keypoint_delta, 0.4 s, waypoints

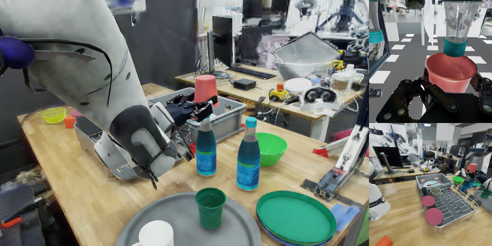R 51 242 695, 76 -20 61, -63 1 78, 72. Camera 515, -2 42 91, 100 6 0

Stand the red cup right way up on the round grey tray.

R506496465454447534519488470
